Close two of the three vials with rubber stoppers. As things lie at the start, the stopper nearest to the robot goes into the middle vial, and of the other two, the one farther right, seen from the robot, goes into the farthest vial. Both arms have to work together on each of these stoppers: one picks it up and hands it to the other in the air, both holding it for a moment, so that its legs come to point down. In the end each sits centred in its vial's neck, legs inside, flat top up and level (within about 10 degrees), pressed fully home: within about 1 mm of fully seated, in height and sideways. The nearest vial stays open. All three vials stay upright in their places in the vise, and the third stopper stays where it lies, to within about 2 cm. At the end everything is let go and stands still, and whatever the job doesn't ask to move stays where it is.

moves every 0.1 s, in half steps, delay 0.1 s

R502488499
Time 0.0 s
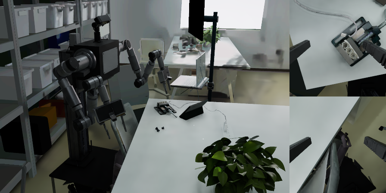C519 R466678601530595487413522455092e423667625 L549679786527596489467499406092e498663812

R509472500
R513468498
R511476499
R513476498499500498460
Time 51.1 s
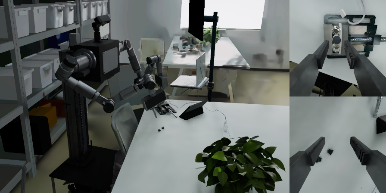C519 R527692694524593529578464550044e450651650 L538688778514599500532496405027e500662815

R505522466474450493500e518484486
R505520466475452495500e519484488
R505518466476454497500e517484489
R505516466479456497500e517484489
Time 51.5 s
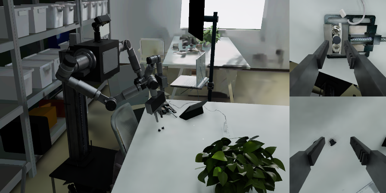C519 R528696687519596519552473581044e453648648 L538688778514599500532496405027e500662815

R504514464479458499500e514486488
R502512465482462500500e513486491
R504510469484466499500e512488492
R503510471485468501500e510488493
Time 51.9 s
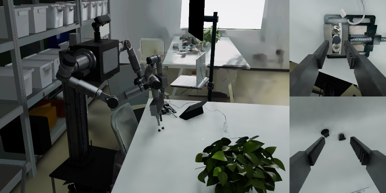C519 R528699680515598511526485595044e456645646 L538688778514599500532496405027e500662815

R502508474487472502500e511488495
R502504477489478501500e508492494
R502504481491482500500e506494495
R503502487494486501500e505494497
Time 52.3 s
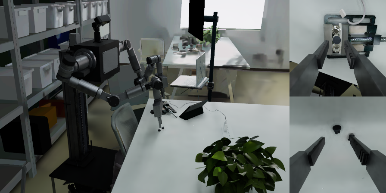C519 R529700675513599506508493599044e457643644 L538688778514599500532496405027e500662815

R501502493496492502500e504496498
Re500500500
hold
hold
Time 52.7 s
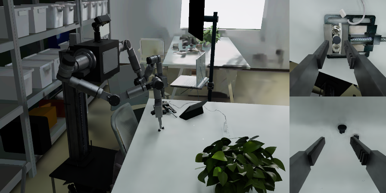C519 R529701674512599504505495600044e458643644 L538688778514599500532496405027e500662815

hold
hold
R501506502500498500486
R500512504500498500486
R498512505499498498492
